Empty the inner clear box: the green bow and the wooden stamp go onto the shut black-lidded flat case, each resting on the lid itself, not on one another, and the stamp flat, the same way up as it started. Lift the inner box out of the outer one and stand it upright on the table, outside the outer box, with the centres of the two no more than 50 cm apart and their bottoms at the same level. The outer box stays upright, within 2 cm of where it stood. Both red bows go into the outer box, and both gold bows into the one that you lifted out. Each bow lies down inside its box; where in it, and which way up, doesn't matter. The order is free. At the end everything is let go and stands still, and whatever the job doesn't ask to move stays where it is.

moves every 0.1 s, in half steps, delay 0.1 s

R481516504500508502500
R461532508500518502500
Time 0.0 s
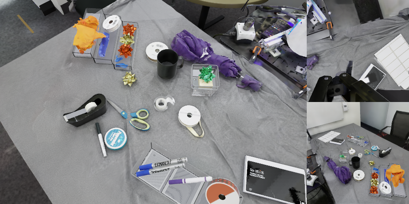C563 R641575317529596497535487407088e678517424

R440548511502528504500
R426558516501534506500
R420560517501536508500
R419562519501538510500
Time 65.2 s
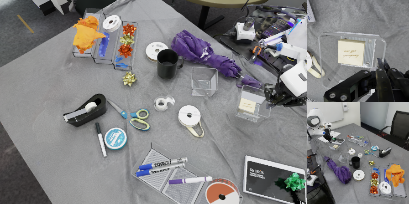C563 R594661330485599503593515468003e653516394

R483418510522510551498
R479420512526512555498
R470420515528514555498
R464416512528516557498
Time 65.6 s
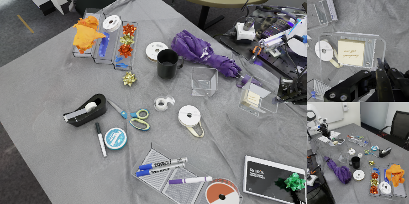C563 R594651330463592512586539467003e670516394

R461416506528516557498
R462416502528516557498
R464424500528516557498
R468432498530516556498
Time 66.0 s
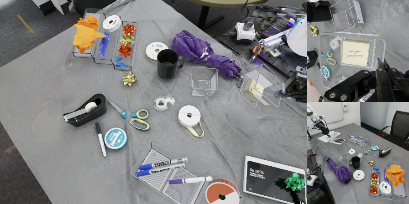C563 R591642330442578525570563467003e684520390

R470438499530516556498
R472440497532516556498
R472440495532516556498
R473438493534516554498
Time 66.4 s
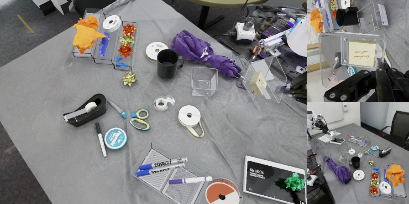C563 R588636330428558538550582472003e694527382

R475436491534516554498
R475438489536516554498
R477440487536516554498
R479444486538516555498
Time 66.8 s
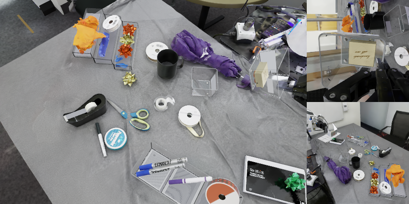C563 R585629330420533550527594481003e703538372

R481448486538516553498
R486452484540516553498
R488456485541516551498
R488458483541516551498
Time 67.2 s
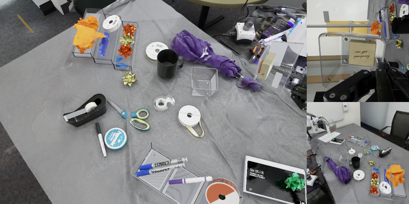C563 R583622330418505558503600496003e709553362

R490460483541518549498
R490462481541518549498
R490464481543518547498
R492468481543520545498
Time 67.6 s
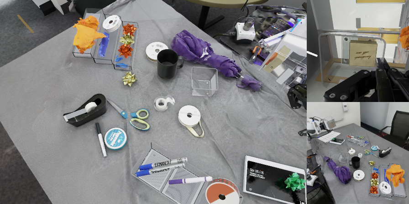C563 R581616329424477561481597513003e712569354

R496480483532516534498
R500492484524514521498
R504500486515510510497
R509504489510510501497
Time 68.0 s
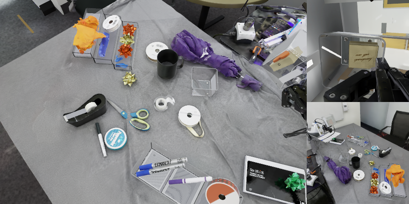C563 R579613328431459559467591524003e712582350

R511506493508510499497
R511506495506510497497
R506508497504510496497
R502508500502508496497
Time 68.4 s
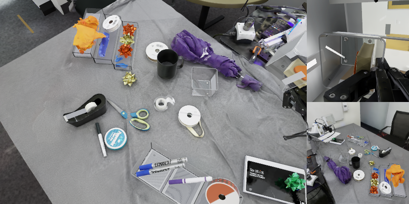C563 R581613327432457560467590528003e711584349

R498506502
R498506504
R502504504
R504504504
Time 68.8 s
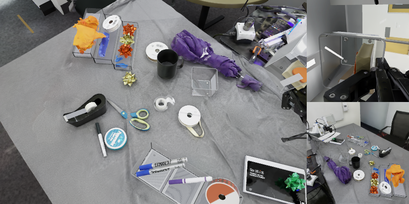C563 R580613327433457561469590529003e710584348

R504502502
R504500502
hold
hold
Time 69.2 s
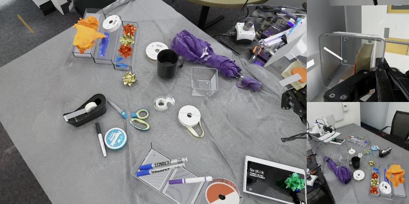C563 R580614327433458561469591529003e710584348

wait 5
R500498504
R500498504
R500498504
R500504504489496489497
R502510502478492477497
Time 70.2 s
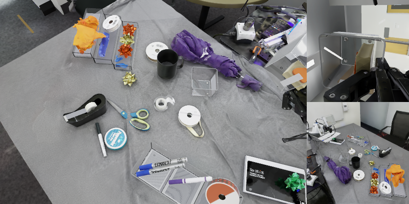C563 R581613327433458562469591528003e711582349

R502516500470488464497
R502520500463486456497
R500522502461486449497
R497526506462488445497
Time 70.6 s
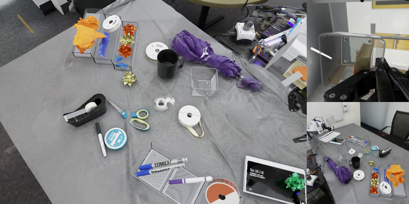C563 R582614326425477562480597513003e712573353

R497530506462488445497
R497536506462488443497
R502542504462488443497
R506548503462488443497
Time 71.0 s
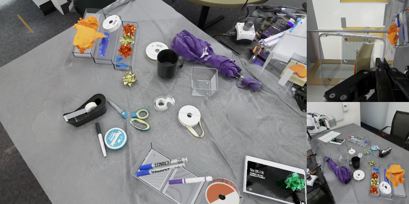C563 R581615326420505560503600495003e710556361

R510556501462488445497
R510562497464488446497
R513566495464488446497
R513566493464488446497
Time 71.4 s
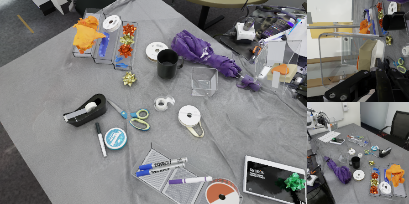C563 R582621327422534553527594479003e704541370

R513562491464488444497
R515558490466488444497
R515556488466488444498
R518556486466488446498
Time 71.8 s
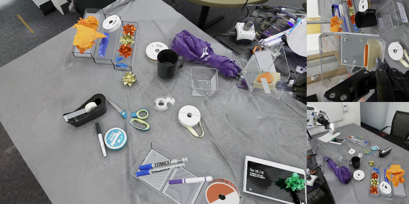C563 R583628327432559542549580467003e694529379

R518554486466488446498
R518554484466488446498
R516558482468488446498
R516564480468488446498
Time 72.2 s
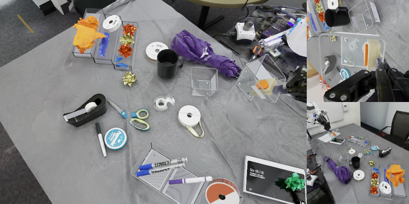C563 R585635327449581529569559459003e682520388

R514566479470488448498
R513564477470490448498
R509562477470490448498
R507558475469490450498
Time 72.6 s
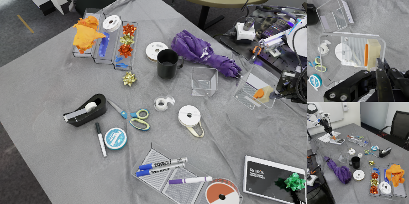C563 R587644327472595516584532456003e667516392

R503566476476492463498
R501576476483494476498
R499586474487496488498
R495592475491498495498
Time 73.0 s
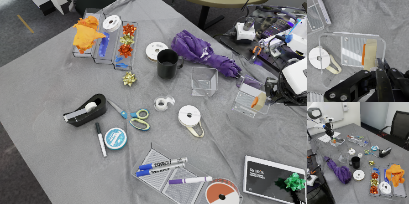C563 R589655327488599509590515458003e651516394

R491566477490502499498
R489562475490504499498
R485552472490504501498
R481544472492504503498
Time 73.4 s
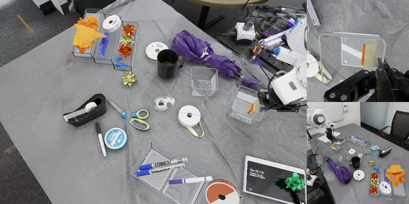C563 R590667328490599509590513459003e635519394

R483532468492504503498
R484526466492504503498
R482518466491504505498
R481514468491504505498
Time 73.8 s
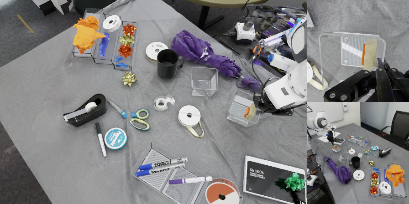C563 R590673328491599509590512459003e627522394

R481512470491504505498
R481510470491504505498
R479510469491504507498
R481510470491504507498
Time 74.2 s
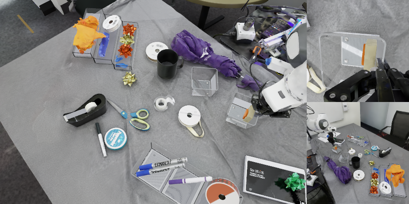C563 R590677328491599508590511459003e623524393

R481506470491504505498
R481500472491504505498
R481494472493504505498
R479490471493504507498
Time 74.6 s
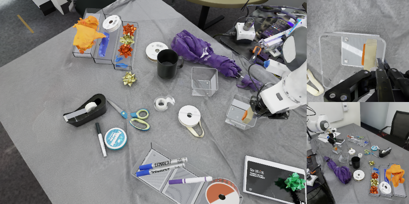C563 R590679328492599508590511458003e621525392

R481488472493502507498
R481488474493502507498
R484490478493502505498
R489494487
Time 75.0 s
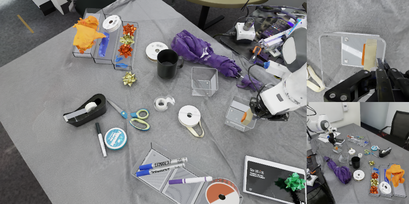C563 R588678325489599506590512457003e621525392

R495496493
hold
hold
hold
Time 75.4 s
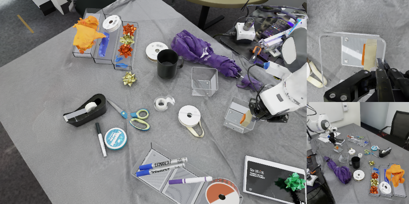C563 R588677324488599505589513457003e620526392

hold
R500506502
R502512502
R502512502
R502516500
R502518498
R500516498
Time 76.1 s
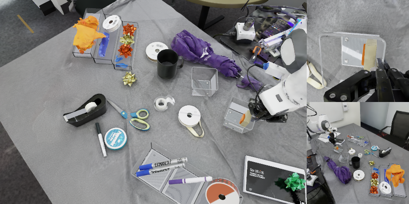C563 R588679325488599505589513457003e619526392

R500510496
R500506496
R498502496
hold
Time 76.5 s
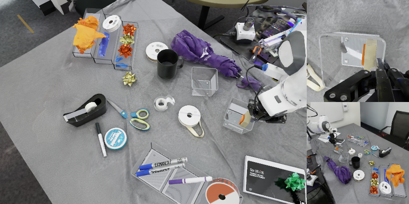C563 R588680325488599505589513457003e618527391

hold
hold
hold
hold
R500502500500500500514
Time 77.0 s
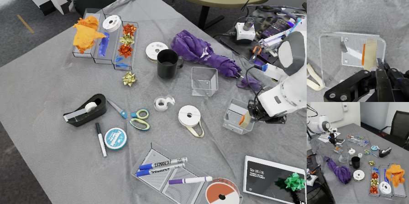C563 R588680324488599505589512457003e618527391

R500502502500500500511
R500502502500500500510
R502502502
hold
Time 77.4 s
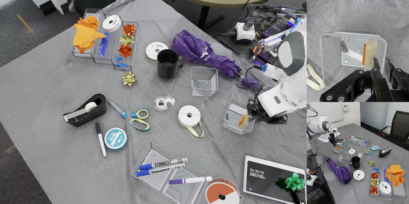C563 R587680324488599505589513457013e618527391

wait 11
R505484507
R511468511
R511450511500504500500
R509432513500506500500
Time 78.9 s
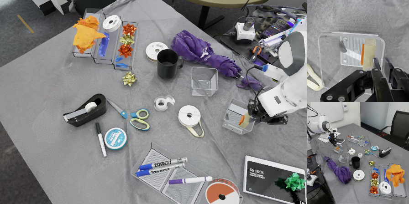C563 R589679323490599504589511455013e620526391

R502436516498520502505
R498450522496532504505
R497464524495542506508
R500472518493548505500
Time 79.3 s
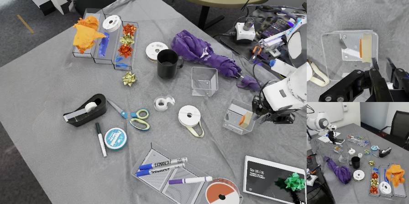C563 R589672323490599502582510444018e626523393

R502476514491552505509
R503478510491554507505
R501478510491554507508
R501478508491554509500
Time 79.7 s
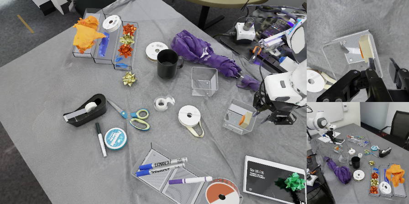C563 R588671322488599500564508424028e629521393

R501478506493554509507
R501478508493556511500
R499480508495554511509
R499482510494554513505
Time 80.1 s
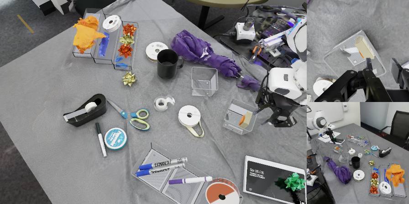C563 R588669321485599499540506409036e632520392

R497486512494554513508
R497490512496554514500
R496492514496554514507
R494494513498554514500
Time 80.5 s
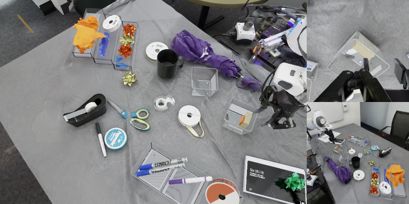C563 R588669321480598500514503401044e633520391

R492496515500554514509
R490498517502554514505
R486498515504554517508
R485502510504554517500
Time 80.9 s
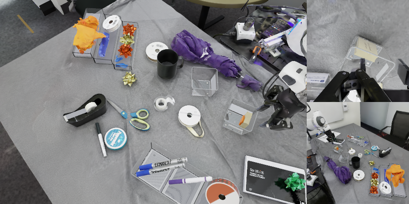C563 R589669322475597504486501401053e634520390

R485504508504554515508
R487508507505554513500
R485516506505540509505
R485520504505524507500
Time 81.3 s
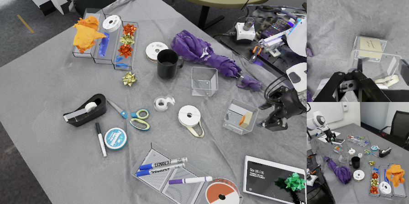C563 R588670323470595511461498408061e634521388

R485524506506514503500
R485526506506510503500
R485524506506508503500
R485524504508506503500
